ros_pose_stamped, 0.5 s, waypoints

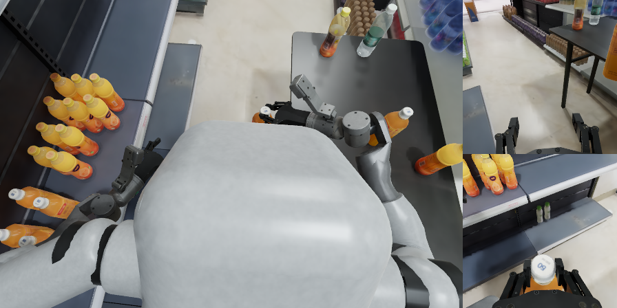R 422 -35 244, 39 81 -44, 90 -44 -1, 31. L 316 265 150, 88 -42 -24, -43 -90 1, 71. Camera 17 26 894, 37 4 -93, 11 -99 0
right_pose: {position: {x: 0.4224, y: -0.0348, z: 0.2438}, orientation: {x: -0.722, y: -0.447, z: -0.447, w: 0.283}}
right_gripper: {position: 0.0312}
left_pose: {position: {x: 0.3161, y: 0.2647, z: 0.1500}, orientation: {x: 0.769, y: -0.170, z: 0.600, w: 0.140}}
left_gripper: {position: 0.0711}

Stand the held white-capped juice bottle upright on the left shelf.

right_pose: {position: {x: 0.4540, y: 0.1062, z: 0.2522}, orientation: {x: -0.667, y: -0.518, z: -0.425, w: 0.327}}
right_gripper: {position: 0.0000}
left_pose: {position: {x: 0.3867, y: 0.2103, z: 0.1714}, orientation: {x: 0.726, y: -0.304, z: 0.568, w: 0.238}}
left_gripper: {position: 0.0724}
